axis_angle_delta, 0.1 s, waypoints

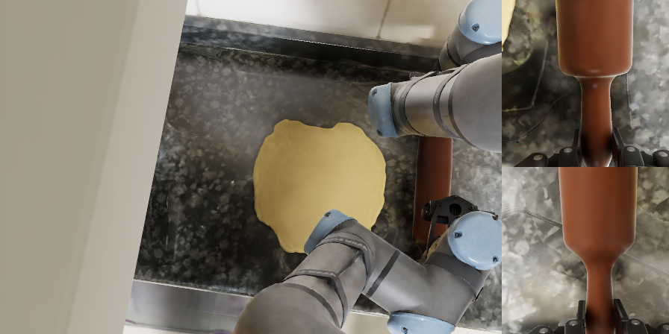R 485 -507 45, 0 0 -100, 51 86 1, 28. L 208 -345 43, 0 0 -100, -51 -86 0, 29. Camera 118 12 1336, 29 -12 -95, -39 -92 0

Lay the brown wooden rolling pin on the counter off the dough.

right position: -0.1 -0.1 -0.7; rotation: -0.65 0.55 0.53 0.4; gripper: 0.0
left position: -0.1 -0.1 -0.8; rotation: 0.70 -0.65 0.28 0.3; gripper: 0.1
